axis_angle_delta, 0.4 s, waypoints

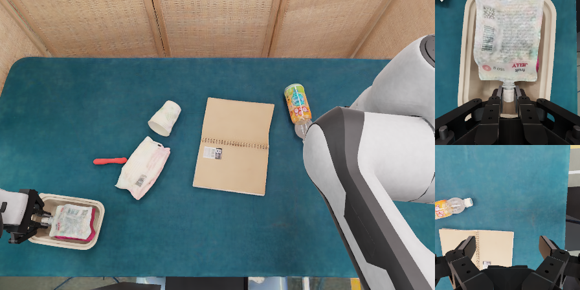R 380 -235 294, 0 0 -100, -100 1 0, 85. L 230 444 68, -1 -19 -98, -100 -2 2, 14. Camera 169 -10 868, 36 2 -93, 8 -100 1

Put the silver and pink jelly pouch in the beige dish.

right position: 0.0 0.1 0.1; rotation: -0.90 -0.42 0.05 0.1
left position: 0.3 1.0 -1.7; rotation: 0.46 -0.44 -0.77 1.8; gripper: 0.0
